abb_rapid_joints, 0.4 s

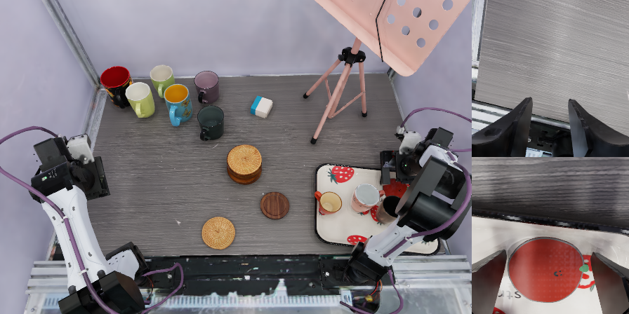R joints -36 96 55 -30 -12 -33, 273 -477 20, 38 -2 -92, -1 -100 1, 86. L joints 29 55 58 -64 7 12, 179 391 176, 48 13 -87, 27 -96 1, 38. Camera -172 10 951, 50 2 -86, -1 -100 -2
T_ROB_R: MoveAbsJ [-35.8,95.5,54.7,-30.0,-11.9,-32.8], vmax, fine, tool0;
T_ROB_R: g_MoveTo 85.6;
T_ROB_L: MoveAbsJ [29.5,54.8,58.3,-64.3,6.7,11.8], vmax, fine, tool0;
T_ROB_L: g_MoveTo 38.2;

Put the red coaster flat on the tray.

T_ROB_R: MoveAbsJ [-34.6,95.1,60.2,-37.1,-11.2,-31.9], vmax, fine, tool0;
T_ROB_R: g_MoveTo 86.8;
T_ROB_L: g_MoveTo 38.0;
